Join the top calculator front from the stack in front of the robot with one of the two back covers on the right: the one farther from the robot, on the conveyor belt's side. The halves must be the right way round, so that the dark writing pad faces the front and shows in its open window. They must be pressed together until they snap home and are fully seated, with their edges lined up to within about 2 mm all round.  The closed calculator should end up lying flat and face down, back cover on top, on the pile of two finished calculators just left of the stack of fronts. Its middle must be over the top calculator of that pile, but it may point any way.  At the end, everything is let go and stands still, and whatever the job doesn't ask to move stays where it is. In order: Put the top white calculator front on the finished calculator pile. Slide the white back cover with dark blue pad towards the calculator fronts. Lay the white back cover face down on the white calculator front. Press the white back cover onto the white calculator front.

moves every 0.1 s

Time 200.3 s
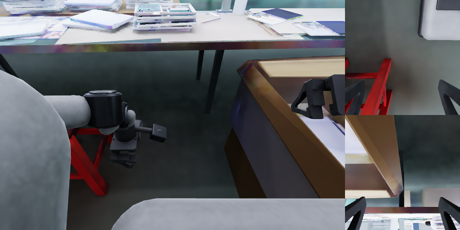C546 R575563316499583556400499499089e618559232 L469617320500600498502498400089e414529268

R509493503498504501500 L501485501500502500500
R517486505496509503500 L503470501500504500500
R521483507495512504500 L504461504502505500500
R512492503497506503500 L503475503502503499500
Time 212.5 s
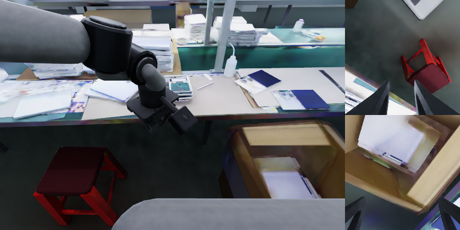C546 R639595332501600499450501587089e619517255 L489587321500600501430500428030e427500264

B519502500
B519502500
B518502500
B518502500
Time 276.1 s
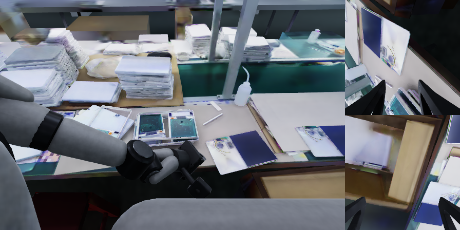C546 R619591303501600499474501597089e605496227 L522624317564569534439572467040e430531286

L510505501503501496500
L509503502503501497500e498515501
L506503503502501497500e497514499
L504505501
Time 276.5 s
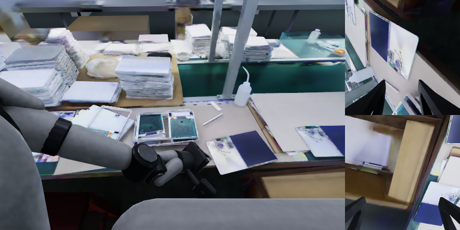C546 R619591303501600499474501597089e605496227 L526624317568565535442576471040e430536288

L502505501501500498500
L505503501502501498500
L504503502502501498500
L504501502
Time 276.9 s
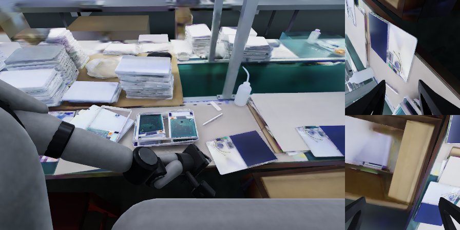C546 R619591303501600499474501597089e605496227 L527626317569563535443578472040e431539288

L501500502
hold
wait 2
L506509501504500493500
L510520501506500487500
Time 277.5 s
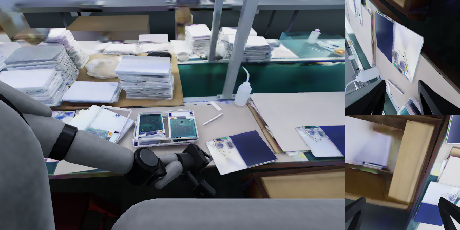C546 R619591303501600499474501597089e605496227 L528625319572558537447581476040e431540288

L510530497505500486500
L511528496506500486500e501554490
L513524498507500485500e501557484
L510529493504500485500
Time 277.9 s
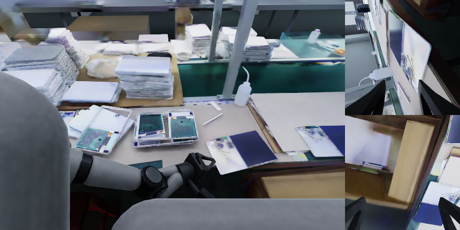C546 R619591303501600499474501597089e605496227 L534634321583536543467593487040e433561286

L508530491503500487500
L506526491502499489500e498566446
L504525488501500491500
L503519485498500495500
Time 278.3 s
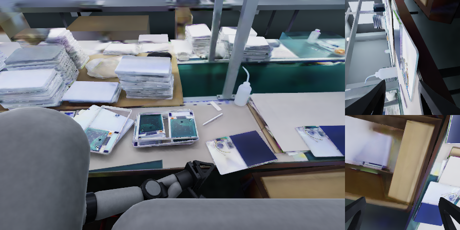C546 R619591303501600499474501597089e605496227 L535642322587519546482598495040e433586268

L505513487498500496500
L505507496501501495500
L505507499502500495500e517533460
L508508490500501495500e520530460
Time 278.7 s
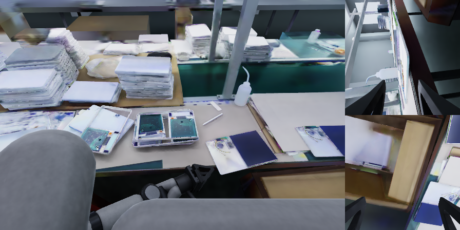C546 R619591303501600499474501597089e605496227 L536646321588514545486599497040e436596256

L508508489499500495500
L507506493500500495500
L506505496500500496500
L509504494499499495500e529525471
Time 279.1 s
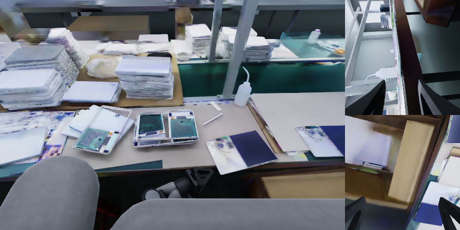C546 R619590303500600499474501597089e605496227 L537649320588509546491600498040e449607240

L509501494500501496500e512516488
R500502500 L503503499
R500501498 L499502502
hold
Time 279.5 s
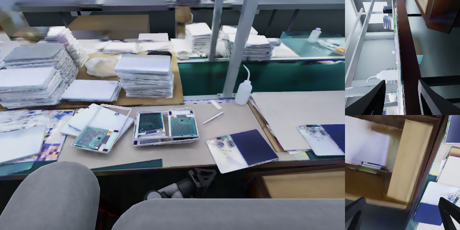C546 R619589304501600500474500597089e605495227 L538648319589507545493600498040e452608236

hold
hold
hold
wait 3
L506501503
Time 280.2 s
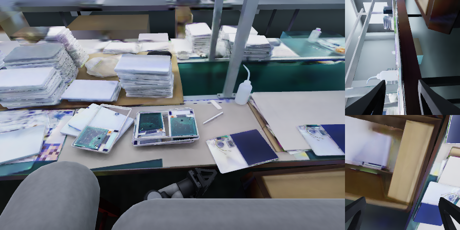C546 R619588303500600499474501597089e605495227 L538647319589507545493600498040e453608236

L512500506
L515501506
L513501505
L509503505
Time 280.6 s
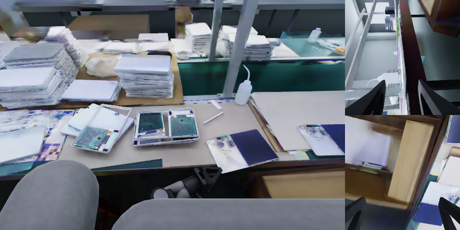C546 R619588303500600499474501597089e605495227 L543646321589506545495600498040e456610238

L505503503
L504503502
L505503502
L506503502
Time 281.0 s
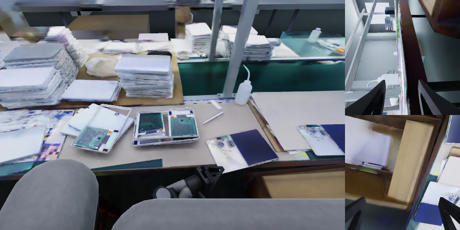C546 R619588303500600499474501597089e605495227 L545646322589506545495600498040e458610239

L506503503
L506503503
L505503503
L503503502
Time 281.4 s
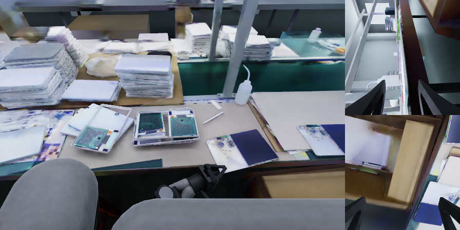C546 R619588303500600499474501597089e605495227 L547646322589506545495600498040e459610240

L501504501
L500504501
L500504500
L500503501
L500503501
L500503500
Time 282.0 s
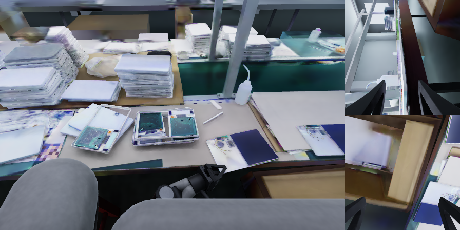C546 R619588303500600499474501597089e605495227 L547647323589506545494600498040e459610240

L500502500
L500502500
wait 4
L500501500500500500460
L500501500500500500460
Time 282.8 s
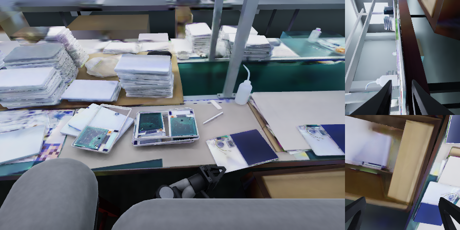C546 R619588303500600499474501597089e605495227 L548647323589507545494600498015e459610240

L500501500500500500476
L500501500500500500495
L500501500500500500495
L500501500500500500495
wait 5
L500481500
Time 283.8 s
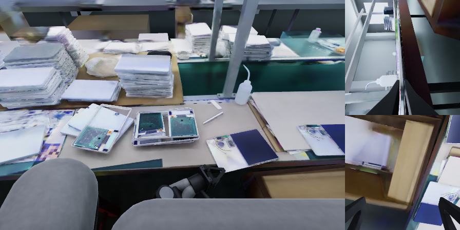C546 R619588303500600499474501597089e605495227 L548647323589507545494600498006e459610240

L500461500
L500449500
L500451499
L500459499495500495495
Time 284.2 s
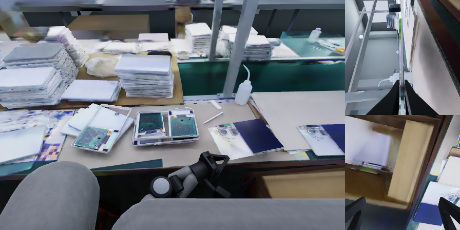C546 R619588303500600499474501597089e605495227 L547629325588507546493600498006e455609237

L500465501492500491495e492498500
L500472503489500488495e494499503
L499474505488500486495
L499472509488500485495
